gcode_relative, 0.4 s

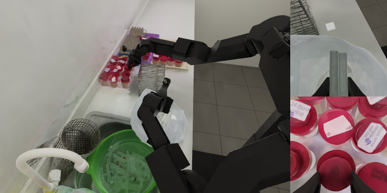R 626 -429 76, 57 12 -81, 22 -98 0, 35. L 358 -85 153, -21 -69 -69, -96 29 0, 21. Camera 338 452 749, 14 -67 -73, -98 -20 0

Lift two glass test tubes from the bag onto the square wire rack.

T1 G91 G1 X-1.0 Y-1.8 Z-2.8 A0.0 B0.0 C0.3 S25.2
T2 G91 G1 X-3.8 Y-2.0 Z1.3 A-0.4 B-0.1 C-2.0 S13.8
